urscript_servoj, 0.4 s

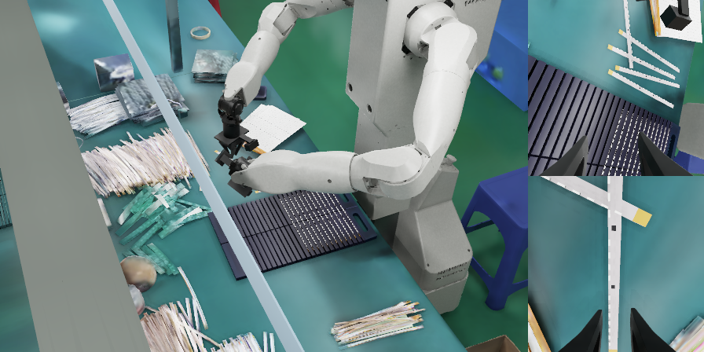R joints -32 -49 59 100 34 -19 79, 484 -211 42, 0 1 -100, 91 42 0, 21. L joints 73 46 -95 -88 63 49 51, 538 72 183, -31 -58 -76, -79 -28 54, 39. Camera 1083 1425 1556, -29 -67 -68, -92 40 0
servoj([-0.5525, -0.8514, 1.0311, 1.7451, 0.6015, -0.3268, 1.3786]) # right
rq_move(194) # right
servoj([1.2669, 0.7948, -1.6623, -1.5369, 1.0936, 0.8588, 0.8840]) # left
rq_move(144) # left

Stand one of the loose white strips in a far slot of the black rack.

servoj([-0.5445, -0.8476, 1.0349, 1.7314, 0.6025, -0.3322, 1.3615]) # right
rq_move(192) # right
rq_move(143) # left
